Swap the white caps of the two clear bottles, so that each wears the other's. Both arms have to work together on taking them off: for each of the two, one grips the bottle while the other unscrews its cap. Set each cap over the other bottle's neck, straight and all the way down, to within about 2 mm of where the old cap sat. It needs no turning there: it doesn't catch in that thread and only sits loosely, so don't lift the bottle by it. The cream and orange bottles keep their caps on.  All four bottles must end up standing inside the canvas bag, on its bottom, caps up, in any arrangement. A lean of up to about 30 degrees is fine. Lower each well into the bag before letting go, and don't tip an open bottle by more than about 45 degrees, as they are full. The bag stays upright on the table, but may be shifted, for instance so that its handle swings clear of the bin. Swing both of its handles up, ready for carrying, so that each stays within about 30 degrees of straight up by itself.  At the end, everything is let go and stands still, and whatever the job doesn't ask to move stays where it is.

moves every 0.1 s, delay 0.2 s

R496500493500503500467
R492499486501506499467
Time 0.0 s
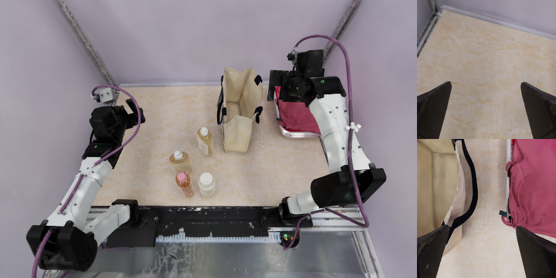C560 R565640378497568573600506499091 L415649371487527595597483518091

R475498471501505499475
R458491457504503499500
R448484448506501499500
R448483446507501499500
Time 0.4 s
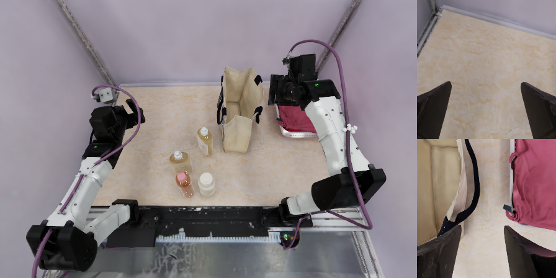C560 R559643374498570571600504498059 L415649371487527595597483518091

R450486450507502499500
R451491453506502499500
R449493455506502500500
R448493456507501501500
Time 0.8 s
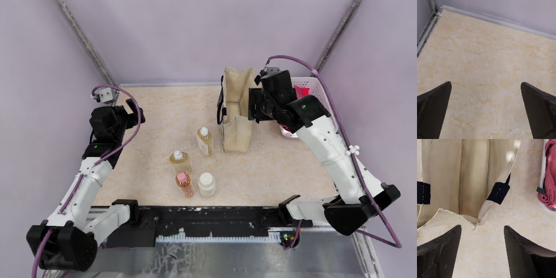C560 R538639357491566575600504508059 L415649371487527595597483518091

R447497456508501502500
R447501458508500503500
R446510459506500501500
R446517459505500500500
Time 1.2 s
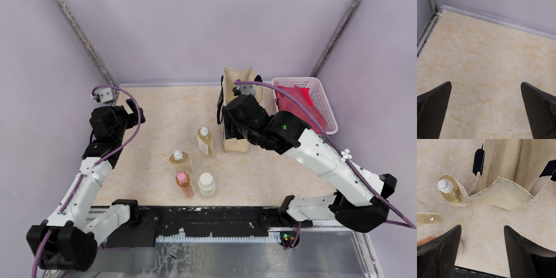C560 R514638339481561577598505521059 L415649371487527595597483518091

R446521458505499499500
R446519458506498499500
R447516459507497500500
R446513460507497500500
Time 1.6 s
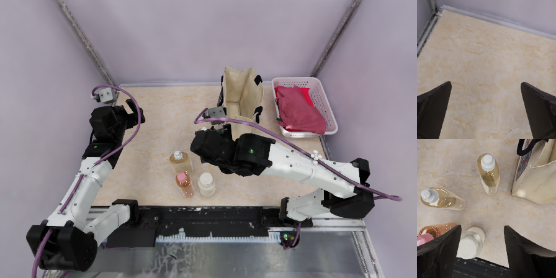C560 R496645325475561575596503530059 L415649371487527595597483518091

R451506466507497502500
R456501471507498503500
R471496482506499503500
R479492490506501504500
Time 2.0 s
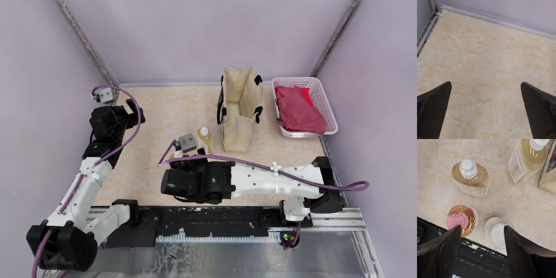C560 R479655310471561573592497539059 L415649371487527595597483518091

R489488498505502504500
R494486502505503504500
R497486503505503504500
R498487504505503504500
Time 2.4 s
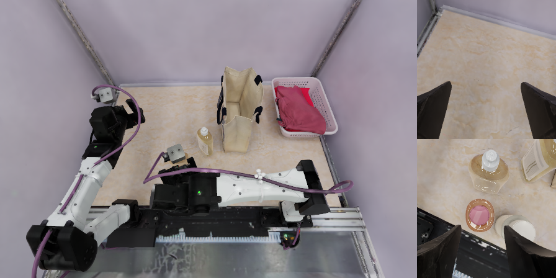C560 R472657305469561573591497542059 L415649371487527595597483518091

R498488504505503503500
R498488504505503503500
R498489503504502503500
R500493502503501502500
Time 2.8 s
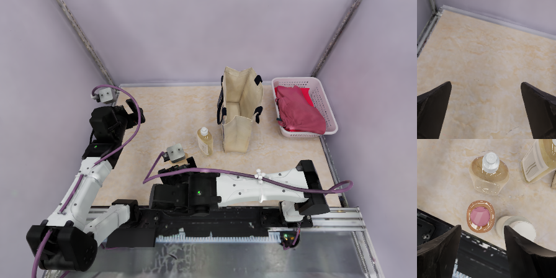C560 R472656305469559574591497541059 L415649371487527595597483518091

R501497501
hold
hold
hold
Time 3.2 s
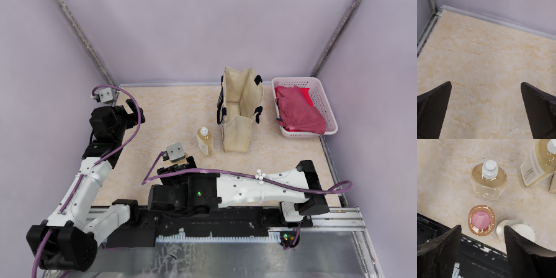C560 R472654306469556576592498539059 L415649371487527595597483518091

hold
R491506502499499503500
R483512504499498506500
R485524508499499504500
R493536511499500500500
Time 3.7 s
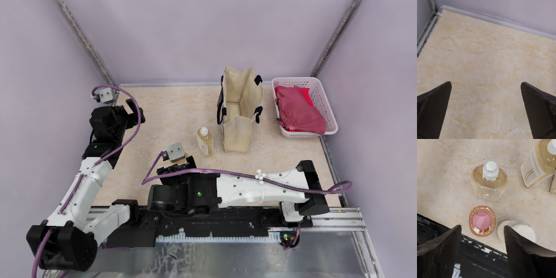C560 R471654306467555577592500539059 L415649371487527595597483518091

R498535509
R500531507499499497500
R501526504499498496500
R502523502498498496500
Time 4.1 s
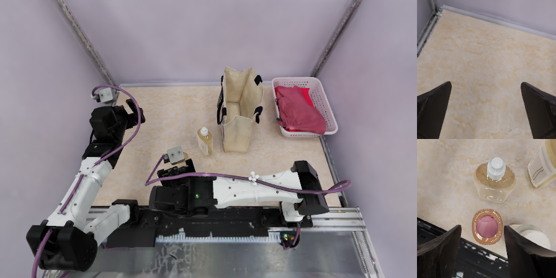C560 R469662307467554577592501538059 L415649371487527595597483518091

R503519502498498496500
R503515502498498496500
R502512502498498496500
R502510502498498496500
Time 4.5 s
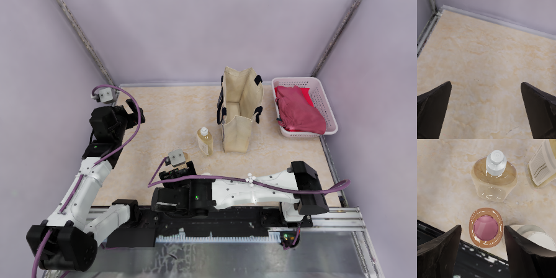C560 R469666308467554577592501539059 L415649371487527595597483518091

R502510502498499496500
R502510502498499496500
R502510501498499496500
R501510500498498497500
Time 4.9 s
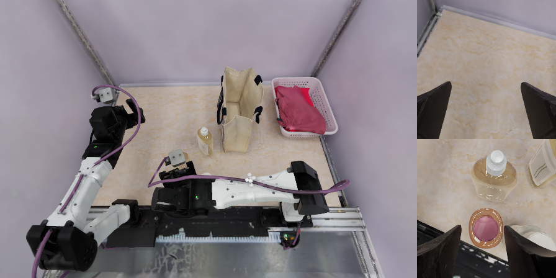C560 R469666308467554577592501539059 L415649371487527595597483518091

R501508498499498497500
R501505499
hold
hold
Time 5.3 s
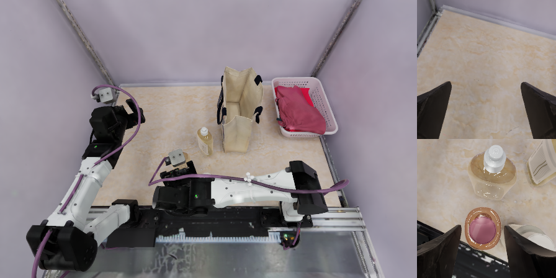C560 R470668308468557576592498540059 L415649371487527595597483518091

hold
hold
R499499500500501501460
R500499500500501501460
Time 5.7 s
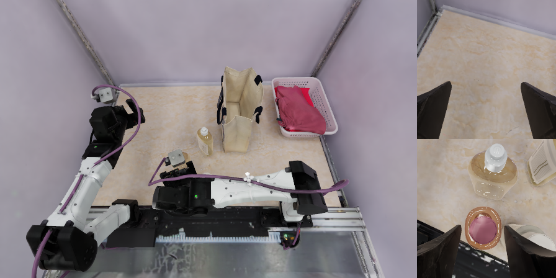C560 R470669308468557576591498540059 L415649371487527595597483518091

R500499500500501501460
R501502499499500499471
R501502499499500499471
R501502499499500499471
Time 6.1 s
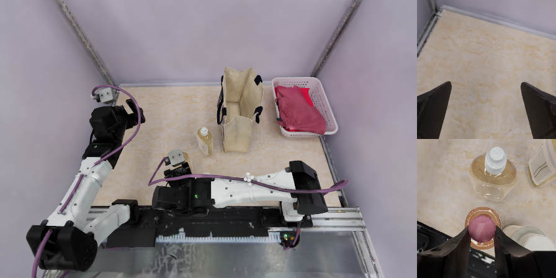C560 R469668309468556576592498540030 L415649371487527595597483518091

R501502499
R501501499
R507495498499497495490
R513488497499494490490
R515471497499491489490
R517454498500489488490
R517431500502488491490
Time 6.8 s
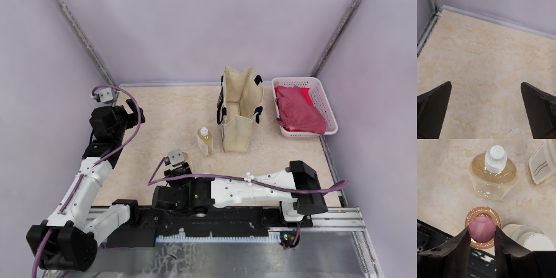C560 R470668308468558575591497541030 L415649371487527595597483518091

R513410504504488498490
R517399507506488499490
R523398508507488498490
R517391511509489503490
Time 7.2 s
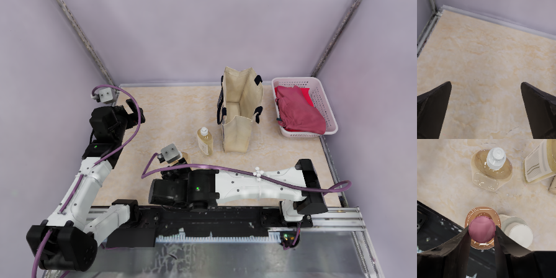C560 R472655305466565568585489552030 L415649371487527595597483518091

R510388514512491508490
R509395526515495513490
R511402534517499518490
R528415544518503517490
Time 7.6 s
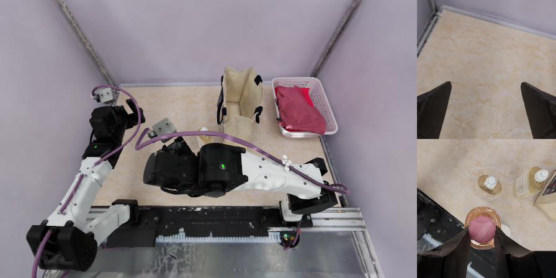C560 R473625307455560566579493561030 L415649371487527595597483518091

R540418550519506517490
R544416553519508520490
R546405553520509527490
R547413559520511527490
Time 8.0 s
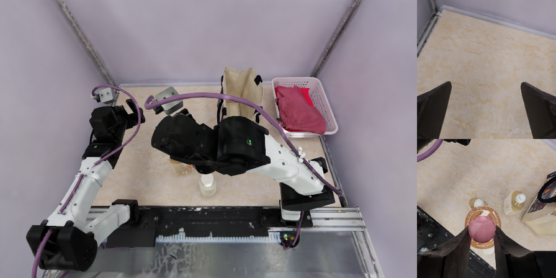C560 R479609320453550573580491559030 L415649371487527595597483518091

R546427564519513525490
R545446570517515520490
R540456573516516516490
R536458573517515516490
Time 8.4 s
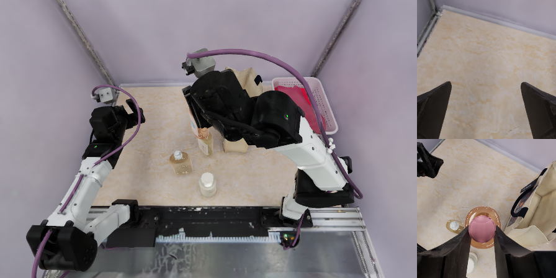C560 R492599337458540582587493548030 L415649371487527595597483518091

R534455571518515516490
R534454571519515516490
R535452571520515515490
R533457573520516513490
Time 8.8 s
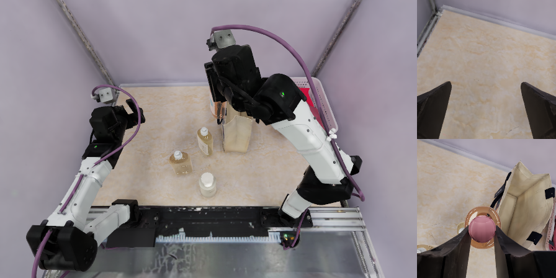C560 R507602362477538590596492528030 L415649371487527595597483518091

R532461574519516511490
R527458566520514511490
R525449558522512511490
R518438540524508512490
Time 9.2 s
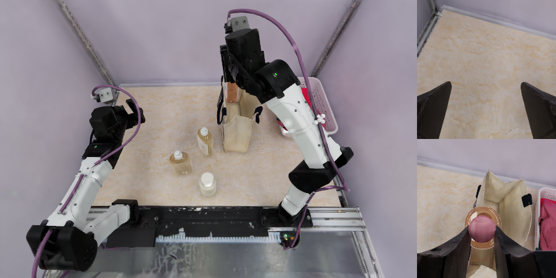C560 R517608382492539592599490512030 L415649371487527595597483518091

R515431528525506512490
R508429514525503512490
R504431506524502511490
R503434503523501511490
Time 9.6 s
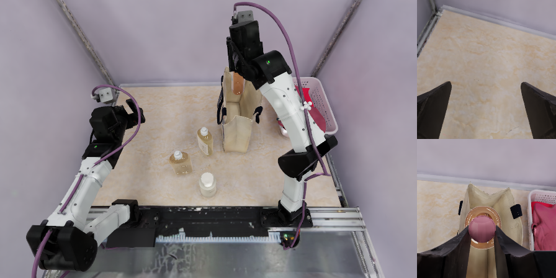C560 R524611396501538593599490503030 L415649371487527595597483518091

R503436502522501510490
R504436502522501510490
R503437501522501510490
R504438501521502510490
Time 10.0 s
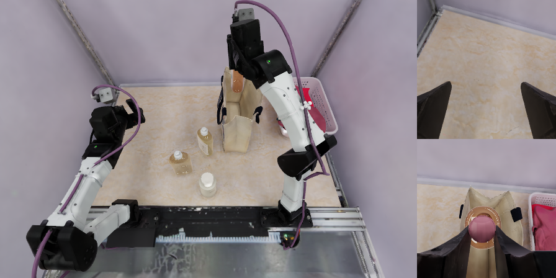C560 R523610397501536593600491503030 L415649371487527595597483518091

R504442500519502510490
R505448499517502509490
R504460500514502508490
R502475502510502506490
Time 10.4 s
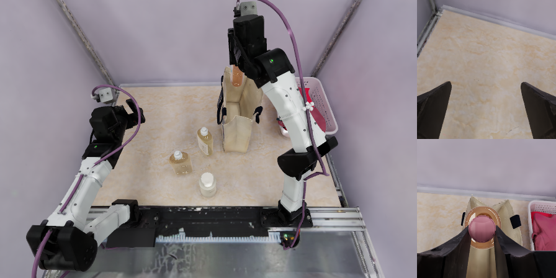C560 R523603397499529596600493503030 L415649371487527595597483518091

R499488504506501504490
R496499507502501502490
R494508507
R494512506
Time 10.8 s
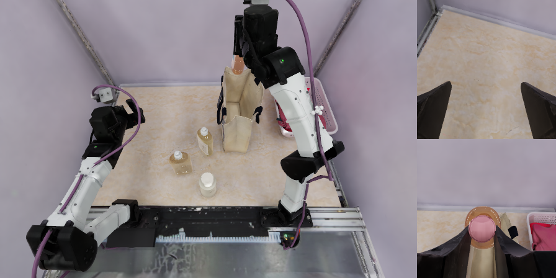C560 R526592396500517598600499500030 L415649371487527595597483518091

R494512506
R494512506
R494511506
R495510505
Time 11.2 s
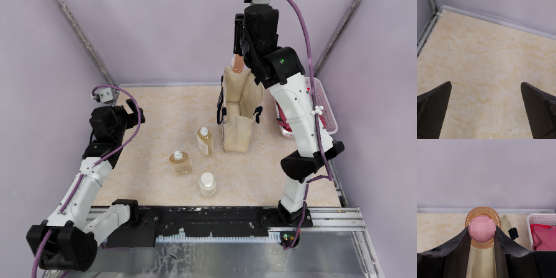C560 R526592396501517599600499499030 L415649371487527595597483518091

R497506502
hold
R500496497
R500497497
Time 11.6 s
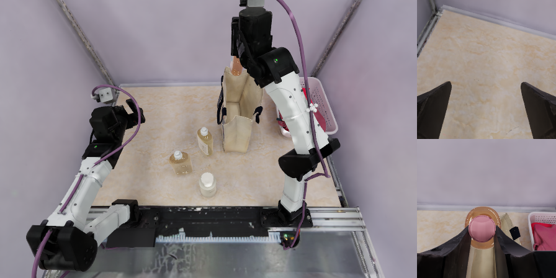C560 R524595398501519598600498500030 L415649371487527595597483518091

R500497497
R500497497
R500497497
R500497497
R500497497
R501497497
R501497497
R501507502498499501490
R502517507495499501490
R503533515491499502490
R505550522486500502490
R506565529482500501490
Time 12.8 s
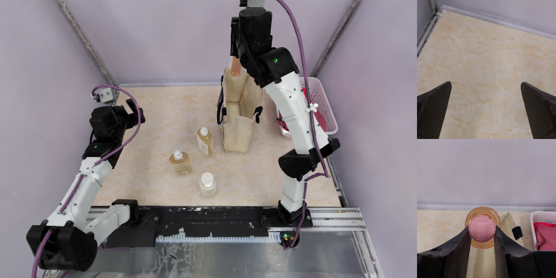C560 R523596398499520598600500501030 L415649371487527595597483518091

R504578534479500500490
R500584534478499499490
R497583530478498500490
R498576526481498501490
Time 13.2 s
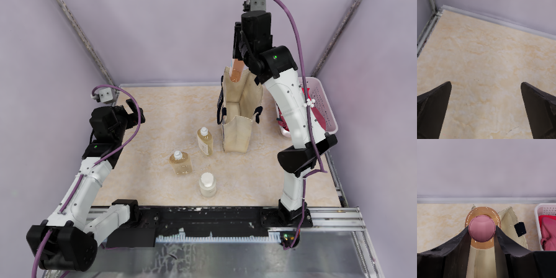C560 R526607404499530595600503500030 L415649371487527595597483518091

R499570524483499502490
R501567523485500502490
R501569522485500501490
R500570519486500501490
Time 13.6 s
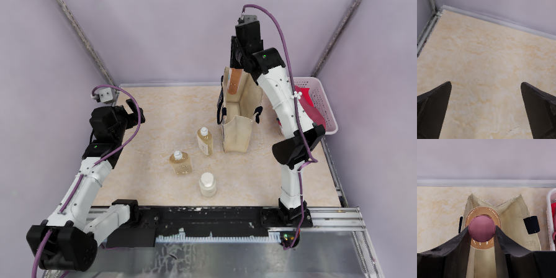C560 R525624411497545589600505501030 L415649371487527595597483518091

R500570517488500500490
R499566515491500500490
R499561515495500500490
R499552516
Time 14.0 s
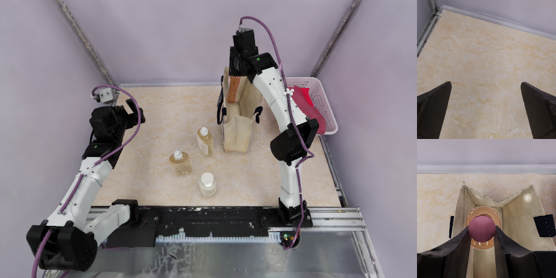C560 R525641415496555583600506501030 L415649371487527595597483518091

R500544517
R501533518
R501528521
R501530519
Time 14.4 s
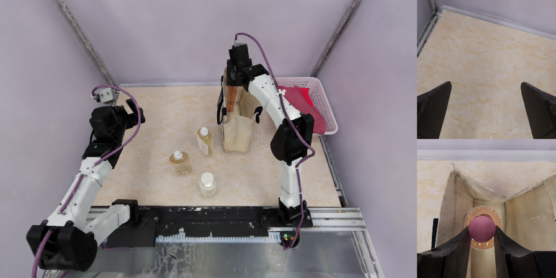C560 R523656417495559581600505502030 L415649371487527595597483518091

R501537517
R502540511496501499490
R503539507496501499490
R505536505496501499490
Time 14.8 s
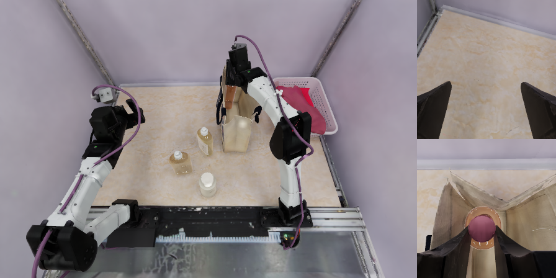C560 R523658421495555583600507502030 L415649371487527595597483518091

R505533504497501499490
R506526504497501500490
R506522504
R506520504
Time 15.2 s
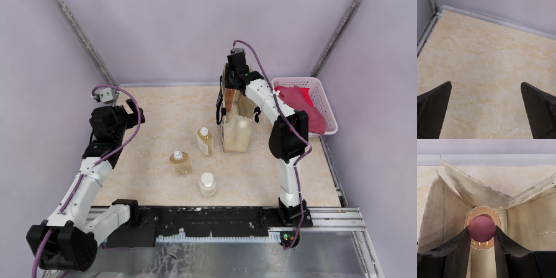C560 R522663422495556582600506502030 L415649371487527595597483518091

R506520503497501499490
R507521502497502499490
R507521502497502499490
R506520502497501499490
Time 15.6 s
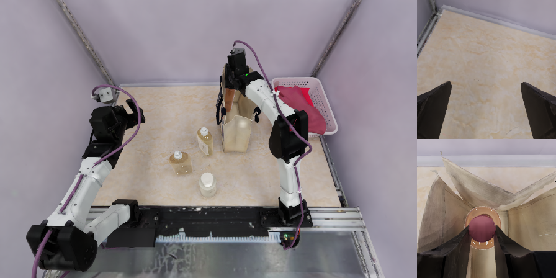C560 R522663422494556583600507502030 L415649371487527595597483518091

R505516501497501499490
R503509501
R501507499
R501507498
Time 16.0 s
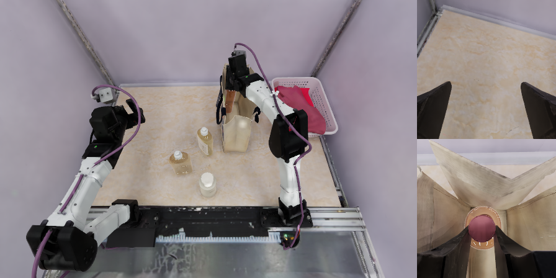C560 R523666423495557582600507501030 L415649371487527595597483518091

R501507498
R501507498
R501507498
R501506498
R501506498
R501506498
R501506498
R501506498
R501505498
R501505498
R501505498
R501505498
R501505498
R501505498
R501505498
R501504498
R501504498
R501504498
R501504498
R501504498
R501504498
R501504498
R501504498
R501504498499500499522
R501504498499500499522
R501504499499500499521
hold
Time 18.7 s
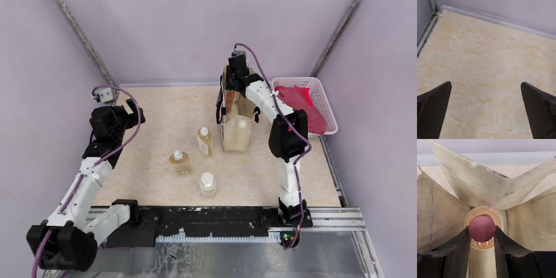C560 R523667423495557582600507501039 L415649371487527595597483518091

hold
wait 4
R503496495497501495500
R505493491494502490500
R500482483494502490500
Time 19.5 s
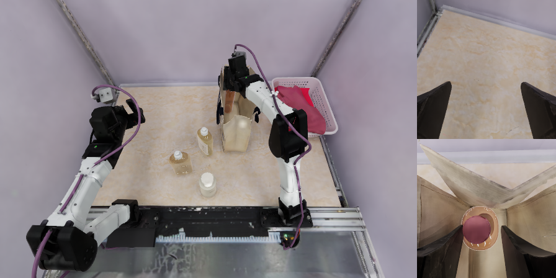C560 R523668423496557582600507500051 L415649371487527595597483518091

R496473476495501490500
R495457463497498493500
R495441456499497496500
R494414459508494501500
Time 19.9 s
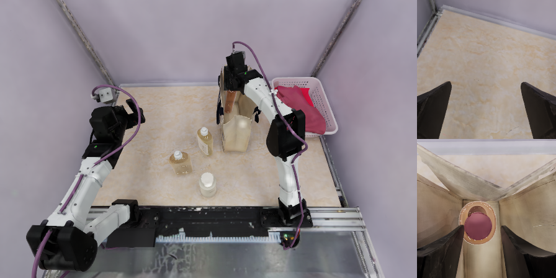C560 R525667420503564577600499498051 L415649371487527595597483518091

R494385466517492506500
R488386457520487509524
R482403443517482509523
R476438423510476506517
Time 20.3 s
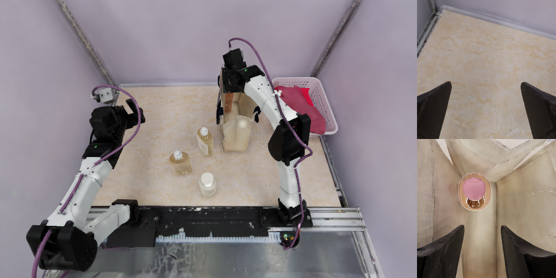C560 R524656409502567575600495502054 L415649371487527595597483518091

R469464415506472504500
R467477415504471504500
R466478417505471505500
R467474420506471507500
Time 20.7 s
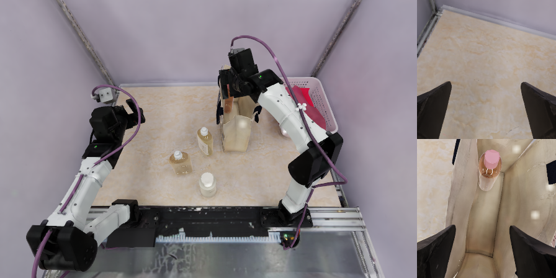C560 R521644386487564575598496520074 L415649371487527595597483518091

R468472420507471508500
R465470422508471510500
R463470423509471511500
R461478426509470511500
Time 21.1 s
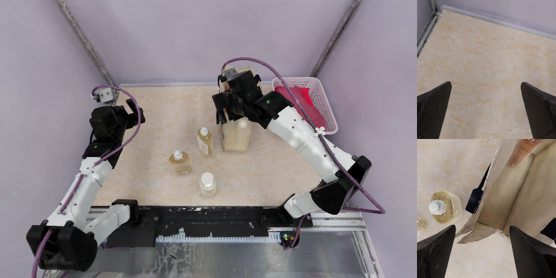C560 R513643360468566568589497545074 L415649371487527595597483518091

R461486430509469512500
R464503435508470512500
R467515438507471512500
R470526440505472511500
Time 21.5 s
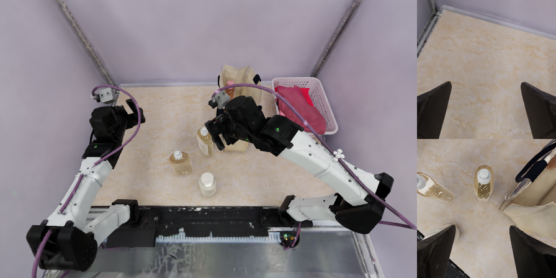C560 R505644337448563558573498568074 L415649371487527595597483518091

R472529441504472511500
R475524448503475510500
R478520454502478510500
R480506467502484510500
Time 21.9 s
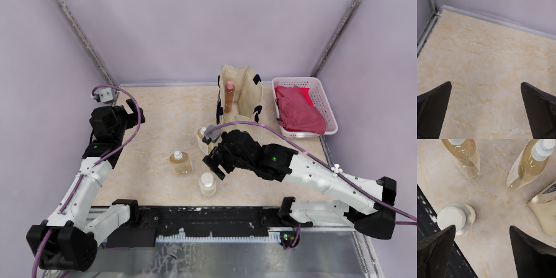C560 R501662318437566542554498584074 L415649371487527595597483518091

R482498477502488511500
R484486487503492512500
R485481492503494512500
R486478494503495512500
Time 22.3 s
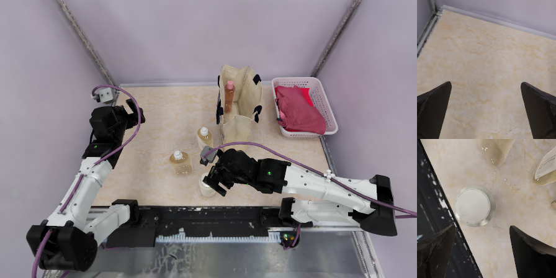C560 R499672309434568532542498591074 L415649371487527595597483518091

R486478495503495512500
R487479495503495511500
R487479494502495511500
R489481495502496510500
